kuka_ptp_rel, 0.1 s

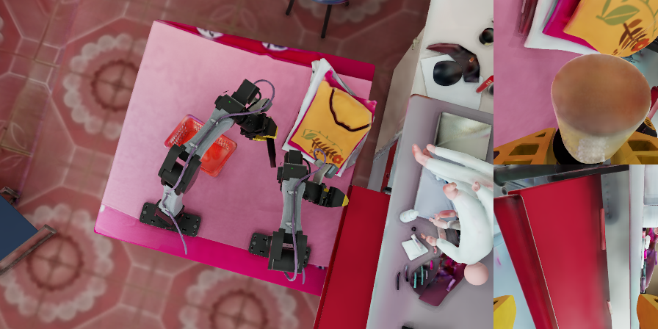R joints 8 77 50 -80 68 26, 187 -317 186, 3 -93 -36, -14 -36 92, 70. L joints -20 110 88 -56 47 -35, 335 -62 146, -11 -74 -67, 21 -67 71, 27. Camera -100 -104 1957, 18 5 -98, 27 -96 0

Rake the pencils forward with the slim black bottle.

R: PTP_REL {A1 0.02, A2 0.27, A3 1.00, A4 -0.97, A5 -0.22, A6 1.05}
R: GRIP(69.7)
L: PTP_REL {A1 -0.36, A2 -0.12, A3 -0.09, A4 0.10, A5 0.17, A6 -0.20}
L: GRIP(20.8)
